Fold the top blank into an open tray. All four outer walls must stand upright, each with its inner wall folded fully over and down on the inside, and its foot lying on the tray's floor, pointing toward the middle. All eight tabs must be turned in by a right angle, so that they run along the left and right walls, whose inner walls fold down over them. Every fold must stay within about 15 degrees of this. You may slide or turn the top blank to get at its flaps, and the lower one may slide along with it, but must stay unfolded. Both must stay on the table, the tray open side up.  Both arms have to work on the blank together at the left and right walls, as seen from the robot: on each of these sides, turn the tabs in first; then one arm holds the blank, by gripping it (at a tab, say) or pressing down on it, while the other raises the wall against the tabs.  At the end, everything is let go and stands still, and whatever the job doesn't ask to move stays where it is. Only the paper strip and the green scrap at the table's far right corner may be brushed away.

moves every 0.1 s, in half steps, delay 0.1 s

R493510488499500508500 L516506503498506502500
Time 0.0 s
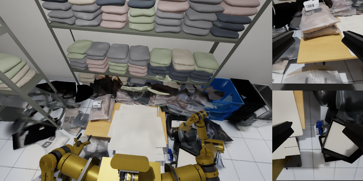C550 R626807361498600506600502490092e660758314 L386808358513537592598506483091e380743210

R486520473495498516500 L537514505498510502500
R476544446492496533487e554524418 L571524513497522508500
R464562425494494547487e563538375 L600536520495530512500
R470578402496496548480 L616538523495536512500
R462584395502500552490 L622540525495538512500
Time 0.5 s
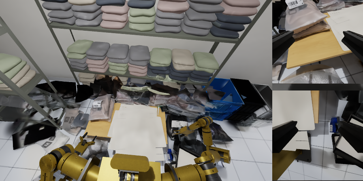C550 R617816350465593505593536496075e664765293 L405815361528543586592514463091e371750218

R455588387504502552483 L622540525495538514500
R453588385504504552489 L622538527493538513500
R447584390500504554483 L624536527485542513500e382568667
R446580392496502556490 L624534527479546516500
R446572400496500556484 L619528529478544526500
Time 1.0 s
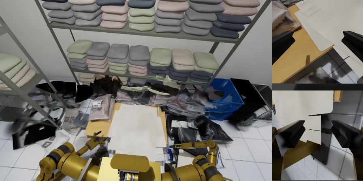C550 R606834328428569510569572501051e656779257 L432829364547558567574516435091e354765245

R449568408498500554490 L613528533478536532500
R463548435499500540491 L619518541481530534500
R475528462498500526500 L622518543481526538500
R489512485499500512500 L632514544484532527500
R498502496 L642514541485536517500
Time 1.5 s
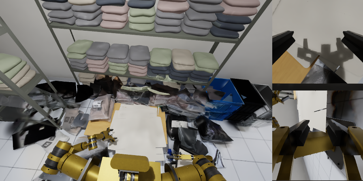C550 R596848311408539510539592501035e649781252 L464840370539586533542515411091e369777307

L629526536483534517500
L631526532483534517500
L625526533483534517500
L621524529483532515500
L592512523489522511500
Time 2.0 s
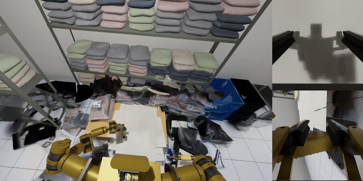C550 R596848311408539510539592501035e649782253 L488851376530595508513504401091e400769334

L563504515494512506500
L533500506498506502500
L514496501
L504498500
hold
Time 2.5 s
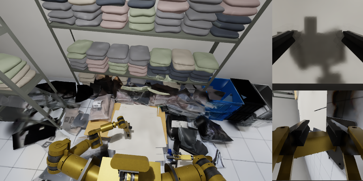C550 R596848311408539510539592501035e649782253 L499853378526597501505500400091e418760339

hold
L504500498
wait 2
R498508498 L500504500
R496514498 L500508500
R490530497 L500518498500500500495
R486542495 L500524498500500500495
R468526496 L500518496498500500495
R454506500 L500508496498500500495
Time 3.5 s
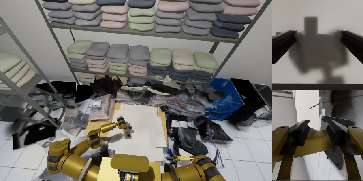C550 R593855310409539509540592501035e647782254 L499857378526597501505500400087e419760338

R454488498500500500495 L502502498500500500495
R462478497500500500495 L502502500500500500495
R470476498498500500495 L500504500500500500495e497492508
R476476504496500500495 L500504500500500500495e497492508
R480482506496502500495 L496502502502500502495
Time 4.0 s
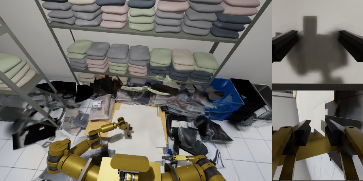C550 R584850310408539508540592500028e642784250 L500858377526597500504499400079e419760339

R484488505494504500495 L500502502500500502495
R488494503494502502495 L500502500500500500495
R492496503498500502495 L500500500500500500495
R496498502498502500495 L500502500500500500495
R500500500500500500495 L500502500500500500495
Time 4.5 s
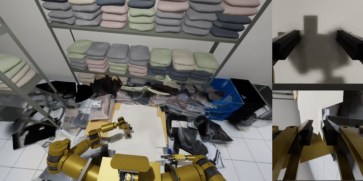C550 R581848311408539509539592496020e640784249 L499857378526597501504500400073e419759339

R500500500500500500495 L500500500500500500495
R500500500500500500495 L500500500500500500495
R500500500500500500495 L500500500500500500495
R500500500500500500495 L500500498500500500508
R500500500500500500495
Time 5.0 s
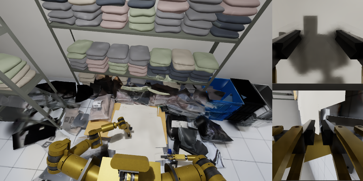C550 R581848311408539509539592495009e640784249 L500857378526597501504500400070e419759339

R500500500500500500495
R500500500500500500495
hold
hold
hold
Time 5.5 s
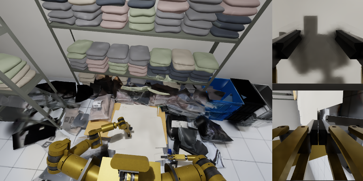C550 R581848311408539509539592495001e640784249 L500857378526597501504500400070e419759339

R500494502494504500500
R498490506486508501507
R499478512472514502500
R499470518458518505500
R502470522454520506500
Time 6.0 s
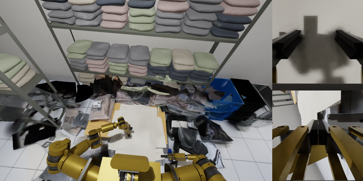C550 R581844313408539510535589472001e640784249 L500857378526597501504500400070e419759339

R504470526450522504500
R504474528450522504500
R502478528452520506500
R502480528452520506500
R502480528450522504500
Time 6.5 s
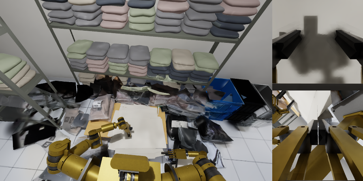C550 R581838318408539509522569431001e639785252 L500857378526597501504500400070e419759339

R502482526450522504500
R502484526452522506500
R500486526450522506500
R498486526450520506500
R498486528452520506500
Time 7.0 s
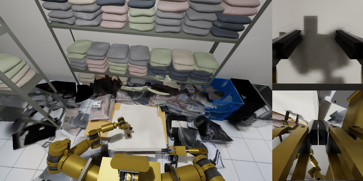C550 R582833326408539510499523403001e638786258 L500857378526597501504500400070e419759339

R498486528452522504500
R498488522450522504500
R497490518450522506500
R495490514450522508500
R495490512450522508500
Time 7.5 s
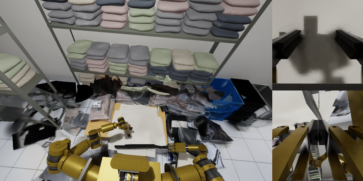C550 R581831331409539510479474406001e636787264 L500857378526597501504500400070e419759339

R495492514451520510500
R495494516451520512500
R498496522451520514500
R498498522451520514500
R498502524449518514500
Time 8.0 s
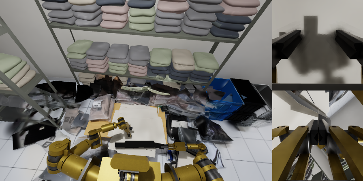C550 R580829334406533510469432434001e634788270 L500857378526597501504500400070e419759339

R500506526449518514500
R500510526451516514500
R500512524455514513500
R501510518469510508500
R501506510480506506500
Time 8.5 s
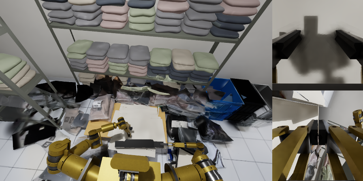C550 R580832340404527510472409470001e634787278 L500857378526596501504500400070e419759339

R500504504490502503500
hold
hold
hold
hold
R500500500500500500514 L500500500500500500514
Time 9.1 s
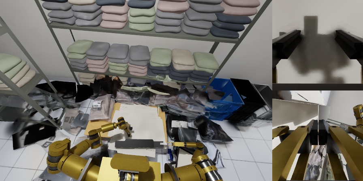C550 R580832340404525510473407477001e635787280 L500857378526596501504500400070e419759339

R502500500500500500507 L500498500
R510496499500500500514 L502482498
R520494498500500500509 L504466496500500500495
R554486496500500500521 L509426489500502498491
R584478492500500500515 L511392483500502498492
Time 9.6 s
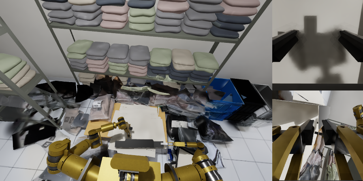C550 R583831340404525510473406477019e636786280 L500853376525597500504499400079e419759340

R562488521500506494511 L513392487
R526498552499512490500 L515406487502502500500
R504500580501518490500 L520446452502504500495
R498500598501522488500 L526478420502504498495
R494498605501522486500 L526494390500506500493
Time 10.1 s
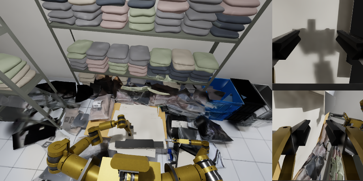C550 R594830355408533521463409482031e639784284 L504832366526597501503500400070e419756342

R494498607501522486500 L527494382
R494498607503524488505 L531492381500504498493
R494496607503522488505 L529494383500506498495
R492496605501522486505 L518514420500506500495
R494496607501522486500 L509534455e497510490
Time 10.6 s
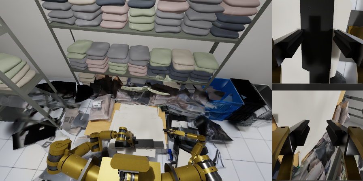C550 R594830383421545541448415493036e630785291 L511831338527596500499500400062e422763333

R492496605501522488500 L500552480506500500500e485514491
R492494607501522488500 L496562494512500501500
R490494607501522486500e434486551 L494564494518500503495
R490494607501522486500e426482556 L496558498526500502495
R488488607503522490505 L496542496520502500494
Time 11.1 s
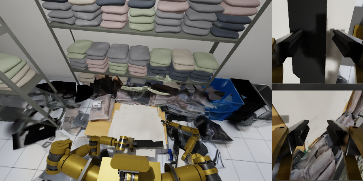C550 R593832407436555553437423504037e619783299 L511844337526596512500512401058e421768328

R490490601503520490505 L496526494512502501500
R489494571501514492500e439472547 L496510504506500500495
R490492547502508496500e443474540 L498500506
R488490525 L498494522502500500489
R495494508 L499488534502500500490e500480528
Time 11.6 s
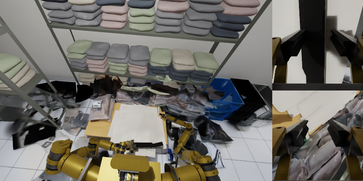C550 R593831426449559562432428512041e605778310 L510848338526595520499521402050e419770325

L500490532500498500491e500480528
Re483492509 L500494530
Re481490512 L501502510492500501500
R496496502 L500510498484500501500
L500510496480500500494
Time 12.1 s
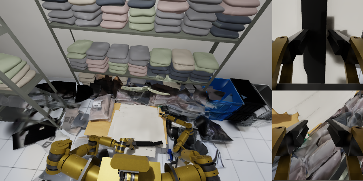C550 R593830427449558563432427512041e603776312 L510848342526595515499516401041e419767330

L500508494476500500494
L498504498482498499489
L500500502488498499489
L500502496494500500489
L500500496498498500489
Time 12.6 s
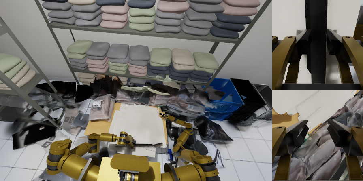C550 R593830427449558563432428512041e603776312 L510849340526597500499500400024e419765333

L499500492498500500489e499494508
L500500494500500500489e499492510
L498498500500500500492
L498498500500500500493
L500500502500500500495
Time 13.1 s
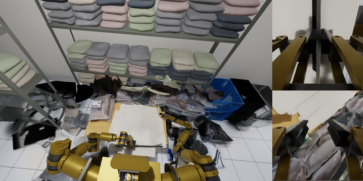C550 R593830427449558563432428512041e603776312 L510850339526597499499499400004e418764334

hold
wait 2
L500500502500500500504
L492500507500502500490
L485500511
L468500527498506500497
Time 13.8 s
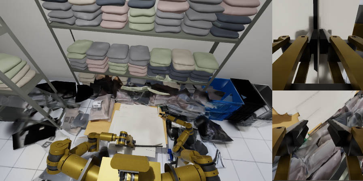C550 R593830427449558563432428512041e603776312 L509850339526597499499499400003e417764335

L455500536496510500497
L445500546498510502497
L443500546498508502497
L453500544488506501497
L463502539480506502497
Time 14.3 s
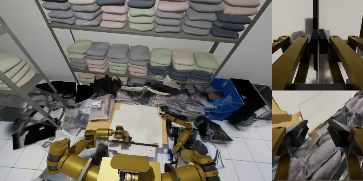C550 R593830427449558563432428512041e603776312 L496850347525596490487493401003e410761341

L479500534474502504497
L490500525470500506497
L498498520480498504497
L503496512492498501497
L500496494508498497497
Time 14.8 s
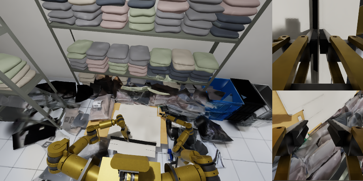C550 R593830427449558563432428512041e603776312 L493850353522593472486475404003e413755345

L499496482520500494497
L489498465527504492497
L489496457531502490497
L485494439519504487497e430554455
L482494427505506488497e440546456
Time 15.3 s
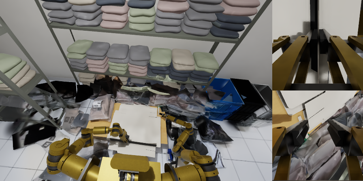C550 R593830427449558563432428512041e603776312 L492848345530595493485497401003e399763340

L483494429499504490497
L483494435499502490497
L488496453499502492497
L489500467500502494497
L495500484
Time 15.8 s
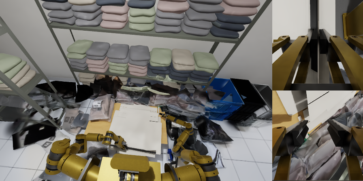C550 R593830427449558563432428512041e603776312 L489846332537593493482499402003e389770333

L498502494
hold
hold
R494508506498500496500
R489516513497500490500
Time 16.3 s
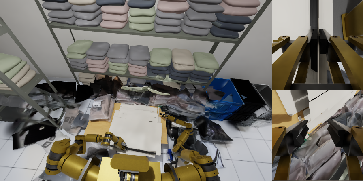C550 R593831427449559563432428513041e602776312 L489847331537592492482499402003e387771332

R478530524499500486500
R472544530497500482500
R473546520497498490500e473482516
R481540513e485488513
R467524511
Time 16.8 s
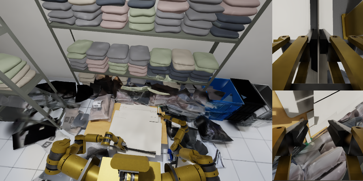C550 R588841432456566561424436513041e597773315 L489846331537592492482499402003e387771332

R453510510
R454500508
R462496505500500504500
R474492504500500506494 L500500500500500502497
R482492501500500506494 L500502500
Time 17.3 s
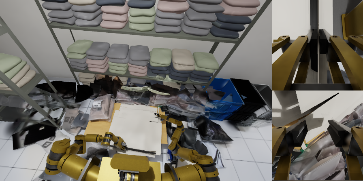C550 R579843434455565561425435514040e593771315 L489846331537592492482499402003e388771332

R490498503502500506489 L502506500502500506497e524506494
R492504505502500506489 L502510498503500510497e536504495
R494506502500500506489 L508510493501500510497
R496506502501500508489 L508510497501500512497
R498506504500500506489 L508508499503500512497
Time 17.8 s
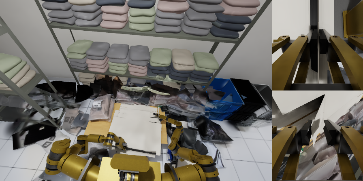C550 R575843435450561562430430512021e593771316 L489848331531595494483499401003e393771332

R498506504500502506490 L508506499503500510497
R498502504500502504492 L506504498500502506497
R500504500500500502494 L504502498500502504497
R500500502500500502495e512504497
R502500502
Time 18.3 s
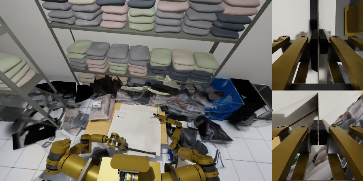C550 R574843436448559562432427512001e595771317 L490849331525597495483499401003e400770333

R504502500
hold
R500500500500500500504
hold
R498492500506494502514
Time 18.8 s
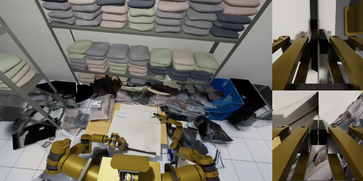C550 R575843436448558562433427513001e598772316 L490849331525597495483499401003e401770333

R498486500512486503506
R501474484526478502500
R504460468536470499500
R502466452539466491500
R504468448541464485500
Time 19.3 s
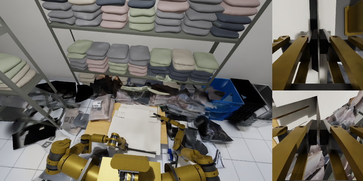C550 R574834431434542563433430476004e605774315 L490850331525597495483499401003e401770333

R502476442543464481500
R501482440544462479500
R501492440542462473500
R506498443542462469500
R502504446543462465500
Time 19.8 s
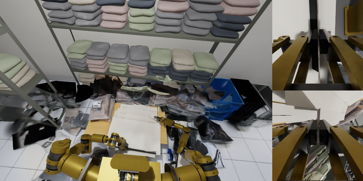C550 R573829416422534552438466429004e613778309 L490850331525597495483499401004e401770333

R504506450543466461500
R503510456545470458496
R501514458547472458500
R500514468554472468500
R500514476558472477500
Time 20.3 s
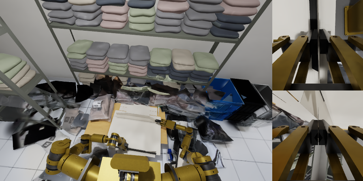C550 R574830406422541547456519412001e617782303 L490850331525597495483499401004e401770333

R503512486557474480500
R504512494556476478504
R502508498556478474500
R502506498556480472500
R500504494556482468500
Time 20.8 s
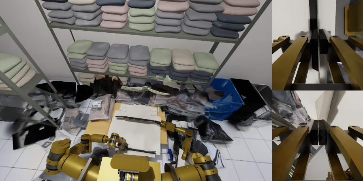C550 R574832404419532549488572432001e620783300 L490850331525597495483499401004e401770333

R497502492556484466500
R497502490555486464500
R493504488555490464500
R491504485555494464500
R487506481553498462500
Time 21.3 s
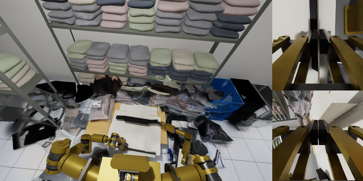C550 R574832403424532557525595480001e617786290 L490850331524597495483499402004e401770333

R484506479549502460500
R482504477545504460500
R483504481530504472500
R487504485517504483500
R491502493508502493500
